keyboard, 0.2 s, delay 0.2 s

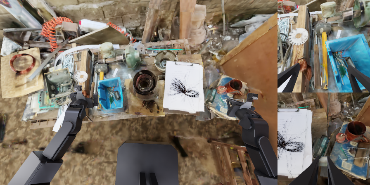R 481 654 122, 2 69 72, 99 6 -8, 15. L -282 691 176, 5 65 76, 100 0 -7, 91. Camera 885, 0 97 25, 100 0 0

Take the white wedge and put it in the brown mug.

R> d19 f5 w8 k3 e4 x15 L> a21 f8 w14 k1 q4 z9
